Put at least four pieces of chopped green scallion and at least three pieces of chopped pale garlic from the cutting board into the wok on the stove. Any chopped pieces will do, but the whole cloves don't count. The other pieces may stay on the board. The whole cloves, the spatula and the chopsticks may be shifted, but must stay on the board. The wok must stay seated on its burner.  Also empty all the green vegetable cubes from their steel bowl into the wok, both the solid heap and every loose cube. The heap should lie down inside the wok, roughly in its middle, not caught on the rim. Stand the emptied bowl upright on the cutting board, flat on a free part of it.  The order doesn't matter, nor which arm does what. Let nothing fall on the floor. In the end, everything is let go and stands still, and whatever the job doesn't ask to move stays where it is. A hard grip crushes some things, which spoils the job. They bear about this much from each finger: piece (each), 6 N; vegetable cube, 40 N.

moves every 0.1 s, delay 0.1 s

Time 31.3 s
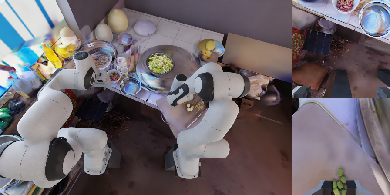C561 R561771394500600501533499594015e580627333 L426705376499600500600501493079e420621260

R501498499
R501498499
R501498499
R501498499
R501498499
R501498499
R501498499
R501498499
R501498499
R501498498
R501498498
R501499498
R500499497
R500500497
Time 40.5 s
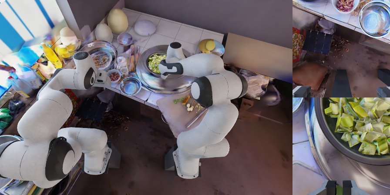C561 R549733432502600505560495580007e575625329 L426705376499600500600501493079e420621260

R478520567496503502500
R483519556496503501500
R488514542497503500500
R491509532497503500500
R493505523498502500500
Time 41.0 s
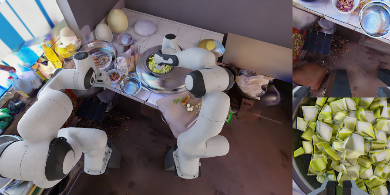C561 R542737451501600503562498578007e574637345 L426705376499600500600501493079e420621260

R495504517
R497503512
R498504509
R498504507
R498504506
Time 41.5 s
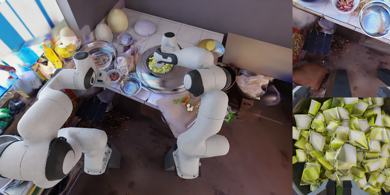C561 R541737455500600503562498578007e573640348 L426705376499600500600501493079e420621260

R498504506
R498504506
R498503505
R499502503
hold
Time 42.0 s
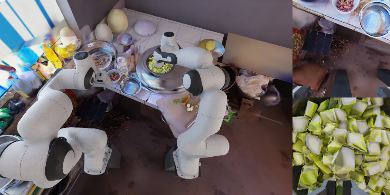C561 R541738456501600501563499578007e573642350 L426705376499600500600501493079e420621260

hold
R501498499
R500498498
R500499498
R500499498
R501499498
R501499498
R501499498
R501499498
R501499498
R501499498
R501499498
R501499498
R501499498
R501499498
R501499498
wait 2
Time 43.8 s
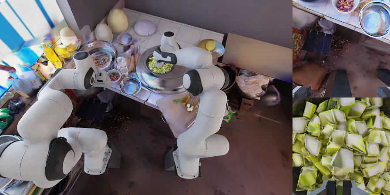C561 R541738457501600501563499577007e573642350 L426705376499600500600501493079e420621260

hold
hold
R500501500500500500512
R500500501500500500512
R500500501500500500507
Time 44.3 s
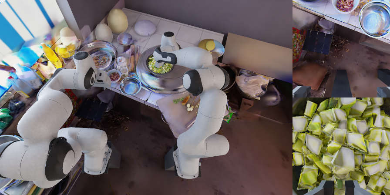C561 R541738456501600501563499578016e573642350 L426705376499600500600501493079e420621260

hold
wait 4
R502500495
R504499490
R510497474500501500500
R516495459
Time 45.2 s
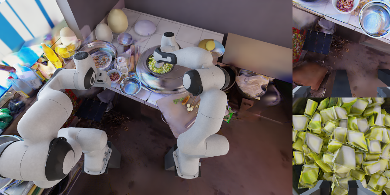C561 R541738455501600500563499578019e573641348 L426705376499600500600501493079e420621260

R523495439501502501500
R528494423502503502500
R530502410502504503500
R532510404502503503500
R531525405502503502500
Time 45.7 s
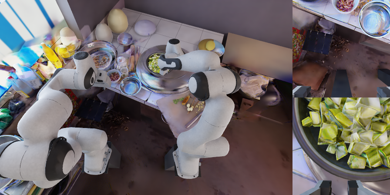C561 R550739435502600499566499575019e576630336 L426705376499600500600501493079e420621260

R529537409502502502500
R525548418502502502500
R523555426502502503500
R520552441503502503500
R518548453503502502500
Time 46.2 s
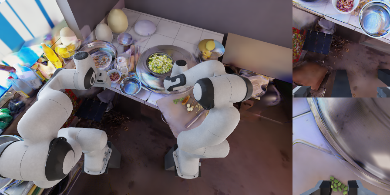C561 R561755404502600498569500573019e577622324 L426705376499600500600501493079e420621260

R512539471503501501500
R506534485
R500527496
R496523502
R495517504
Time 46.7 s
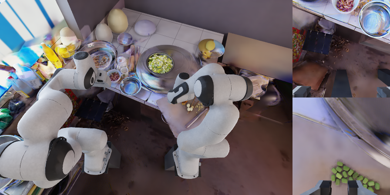C561 R566767392502600499569499572019e579624327 L426705376499600500600501493079e420621260

R494513505
R495509506
R495507507
R496506507
R496506507
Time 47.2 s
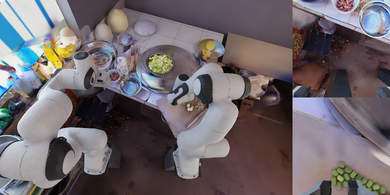C561 R566769392502600499569499572019e579625330 L426705376499600500600501493079e420621260

R496506507
R496506506
R497504505
R498503504
R500501503
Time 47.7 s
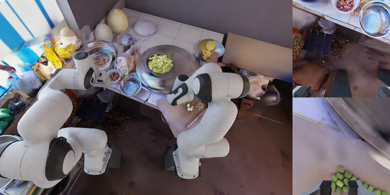C561 R565771393501600501570499572019e579626331 L426705376499600500600501493079e420621260

hold
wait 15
R498500501
R496502503
R491507507
R486511512
